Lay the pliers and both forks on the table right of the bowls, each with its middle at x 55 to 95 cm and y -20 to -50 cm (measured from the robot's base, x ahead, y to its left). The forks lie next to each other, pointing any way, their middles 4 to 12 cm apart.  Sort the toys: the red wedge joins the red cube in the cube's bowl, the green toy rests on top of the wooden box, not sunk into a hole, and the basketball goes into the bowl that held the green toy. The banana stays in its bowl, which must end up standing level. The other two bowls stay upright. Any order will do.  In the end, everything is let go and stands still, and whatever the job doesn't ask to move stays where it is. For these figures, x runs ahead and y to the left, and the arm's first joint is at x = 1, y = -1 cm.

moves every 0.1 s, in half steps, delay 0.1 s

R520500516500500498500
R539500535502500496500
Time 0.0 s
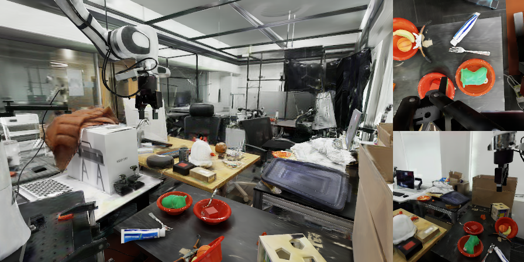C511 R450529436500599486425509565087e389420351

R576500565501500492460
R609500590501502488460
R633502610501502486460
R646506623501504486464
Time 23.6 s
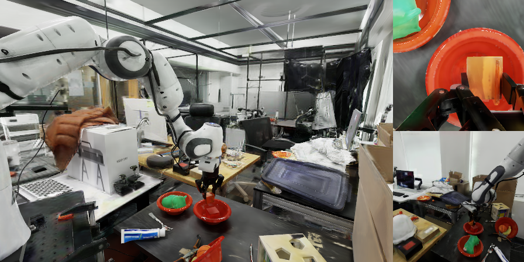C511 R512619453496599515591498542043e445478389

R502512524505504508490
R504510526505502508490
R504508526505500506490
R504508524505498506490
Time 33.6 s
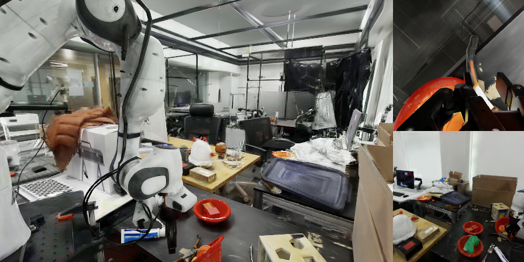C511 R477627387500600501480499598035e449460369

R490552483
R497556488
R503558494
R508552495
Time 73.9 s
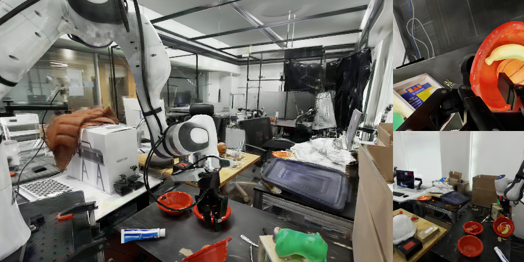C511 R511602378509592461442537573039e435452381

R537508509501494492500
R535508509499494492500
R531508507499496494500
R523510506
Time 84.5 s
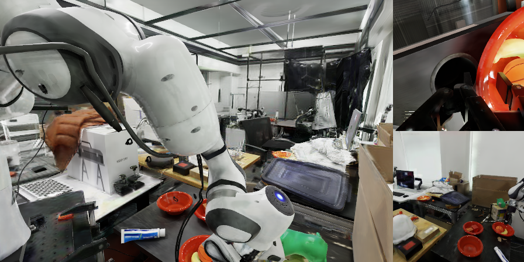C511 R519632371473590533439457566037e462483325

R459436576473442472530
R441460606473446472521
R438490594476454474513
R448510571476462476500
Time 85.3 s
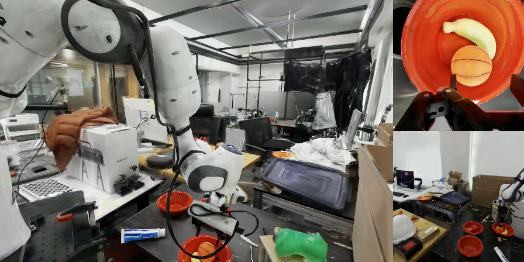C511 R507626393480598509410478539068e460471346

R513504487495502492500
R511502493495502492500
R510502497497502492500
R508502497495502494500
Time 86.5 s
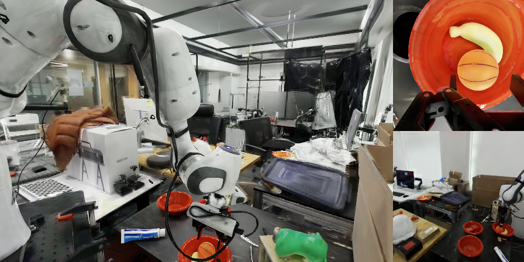C511 R508627391484598507410482540068e460471348

hold
hold
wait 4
R494522503500506500500
R492544505500514500500
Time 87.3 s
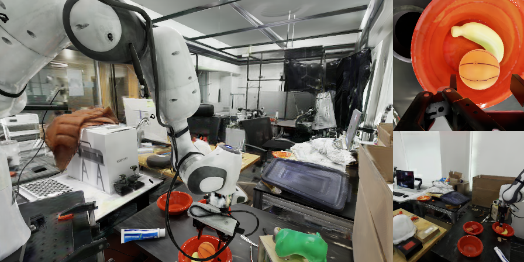C511 R509627391484598507410483541068e460471348

R493562507502514500500
R493574511502510500500
R495572513504506500500
R503566514
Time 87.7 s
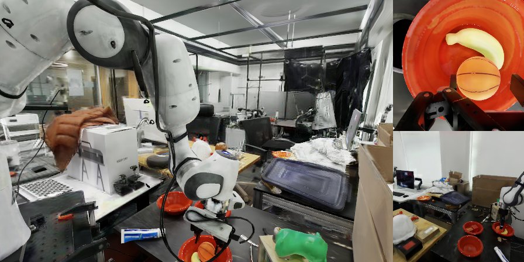C511 R506632390484598507412482545068e460474348

R509554515
R513544515
R515534513
R515528513
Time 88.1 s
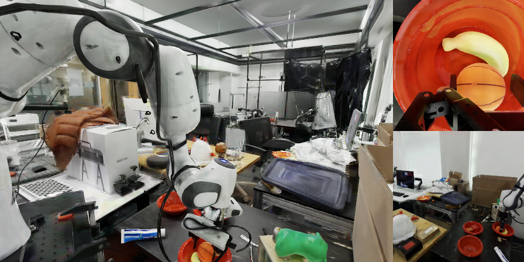C511 R505637391483598508413482545068e462478349

R515524511
R515522511
R513520509
R513522509
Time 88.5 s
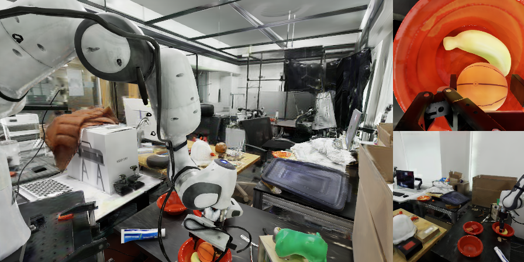C511 R505638391484598508413482545068e462479349

R511520509
R507516507
R505508506500502500460
R502502502500502500460
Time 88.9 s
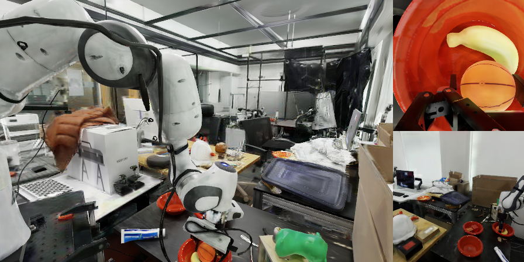C511 R506640392484598508413482545067e463481350

R502496500500502500460
R500494498500500500460
R498496498500500500460
R498496498500500500460
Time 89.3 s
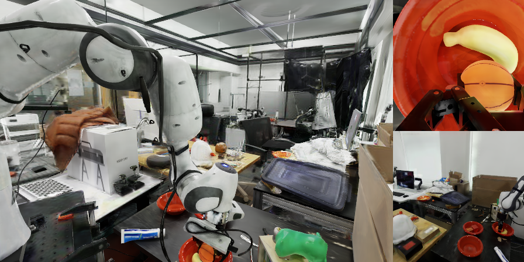C511 R507641392484598508413482546052e463482350

R498496498500500500460
R498496498
R498496498
R498496498
R496496498
R496496498
R496496498
R496496498
R496496498
R496496498
R496496498
R498496498
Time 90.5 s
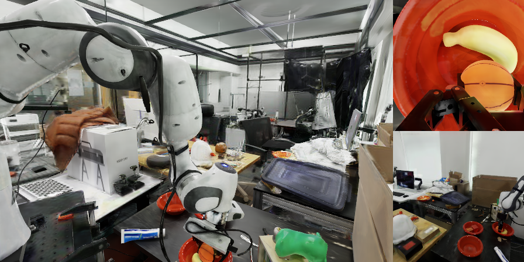C511 R507641392485598509413482546052e463482350

hold
hold
hold
hold
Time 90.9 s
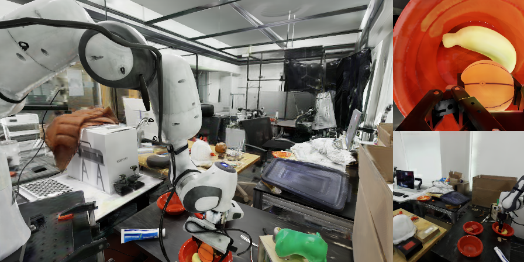C511 R507640392485598508413482546052e462480350

hold
R500474500
R500446500
R499402506500490496490
R493368511501482494490
R465374555501472492490
R436396592501466490490
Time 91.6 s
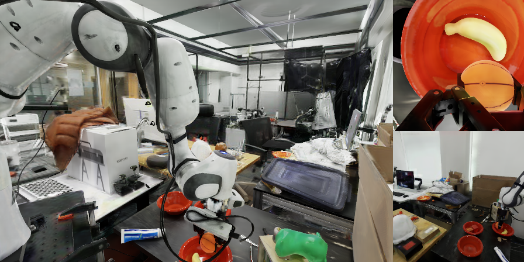C511 R508629394488599509411485543052e460472351

R413436625501466490490
R405468645501468490490
R408490655501472488490
R416500654501472486490
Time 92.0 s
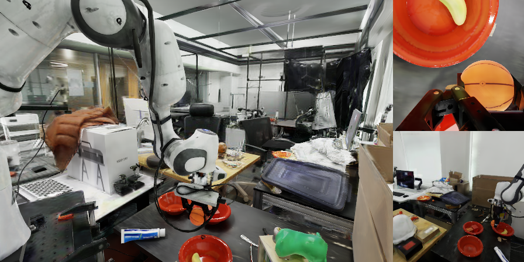C511 R497618413491599508404489528052e453462359

R425502649501472486490
R431502647501472484490
R435504647501474484490
R442508652501476484490
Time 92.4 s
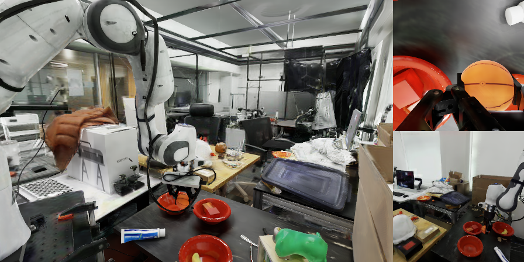C511 R482617437496600509401495513052e447462375

R444526654503472484490
R446546656503470484490
R468584615503470484490
R489616579503470484490
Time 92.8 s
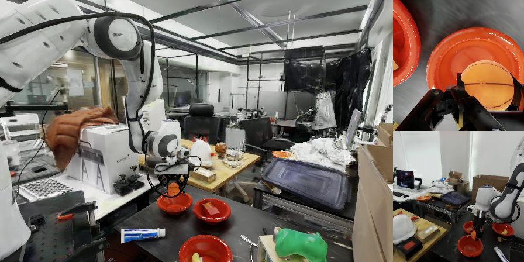C511 R470617459502600509400502498052e438464388

R510622541503478488490
R520616522503484490490
R522594516503490494490
R520572516504494496490
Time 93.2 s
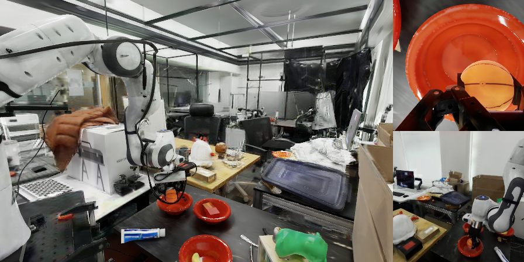C511 R467630464506599510401507488052e436475397

R516552519502494498490
R514542519
R512532519
R509528515
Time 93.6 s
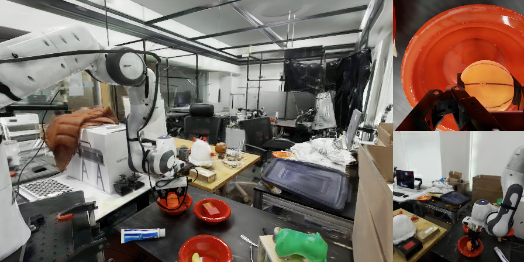C511 R468636464507599511401508487052e437480399

R507526513
R505524512
R505524512
R503522508
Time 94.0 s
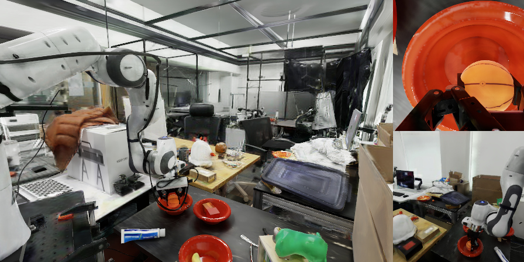C511 R469637465507599511401509486052e437482399

R503516506
R502508504
hold
hold
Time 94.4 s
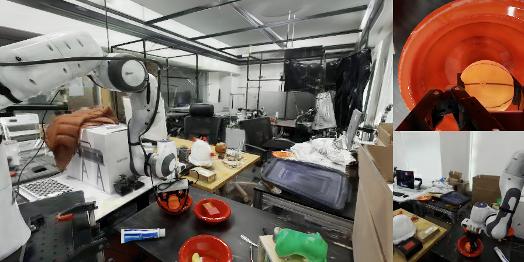C511 R469639466507599511402509484052e438485399

R498494498500502500520
R496496496500502500520
R496496496500502500520
R496496496500502500514
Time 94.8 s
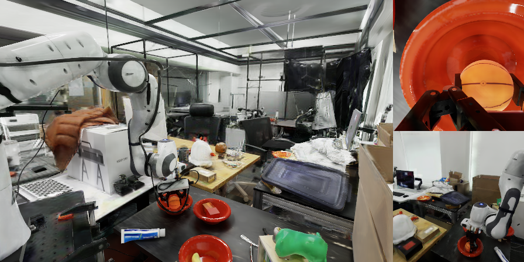C511 R470639467508599512402509484062e438485399

R496496496500502500506
R496496496
R496496496
R496496496
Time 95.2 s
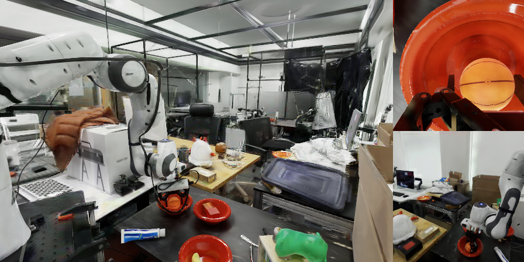C511 R470639467508599512402509485072e438485399

R498496496
R498494498
R500494498
R500494500
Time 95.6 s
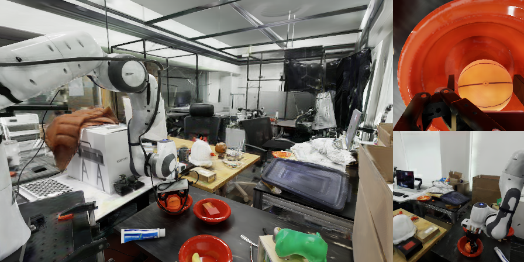C511 R469640466507599511401509485072e438485399

R500496500
hold
hold
hold
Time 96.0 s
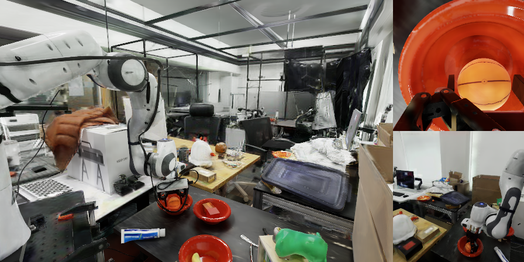C511 R469639466507599511402509485072e438484399

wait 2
R502478498
R499456494
R497416492
R493384489
R493364487
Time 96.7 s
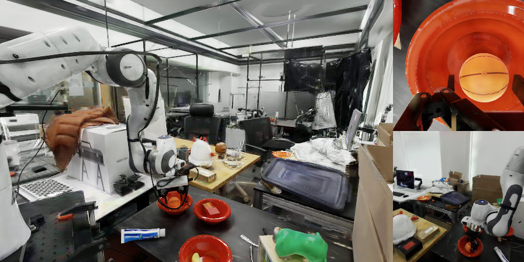C511 R470633467509599513402510485072e437479398

R488358483
R488380479494500505500
R488404477494500505500
R490442479494500505500
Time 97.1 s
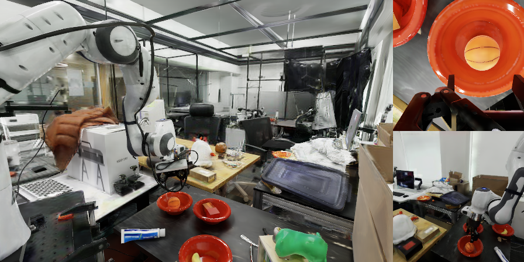C511 R470614467510599513402512486072e434465393

R490472483497500506500
R491492487497500506500
R493502493497500506500
R495502494
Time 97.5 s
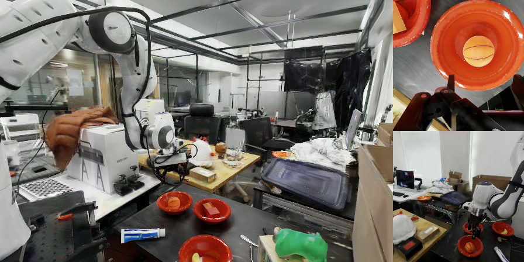C511 R469609465510599513402511486072e433459390

R496500498
hold
hold
R504500504
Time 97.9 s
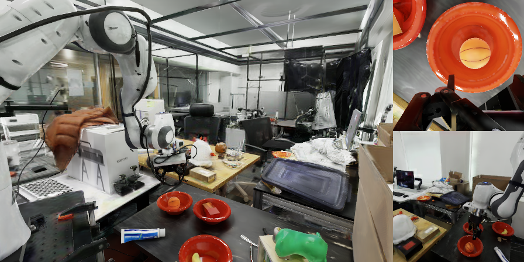C511 R468609464508599511401509486072e434459389

R504500504
R504500504
R502500504
hold
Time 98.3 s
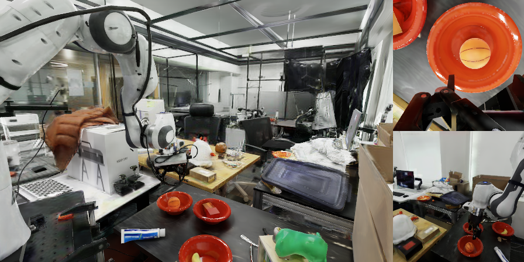C511 R468609465507599511401509486072e434459389

hold
hold
hold
hold
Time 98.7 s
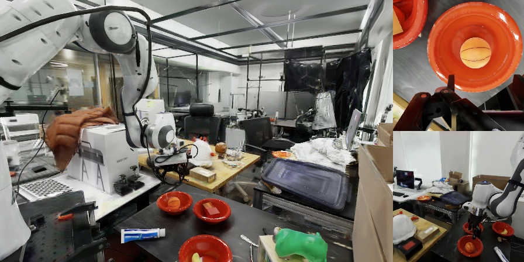C511 R468609465507599511401509486072e434459389

hold
hold
hold
hold
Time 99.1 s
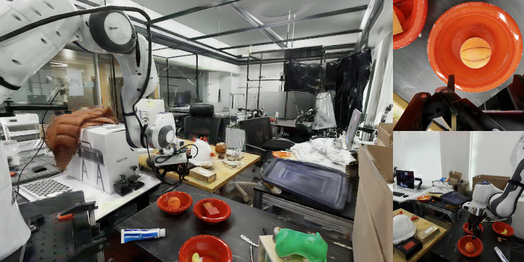C511 R468609465507599511401509486072e434459389

hold
hold
hold
hold
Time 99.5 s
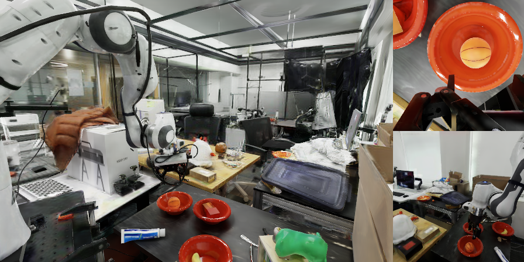C511 R468609465507599511401509486072e434459389

done
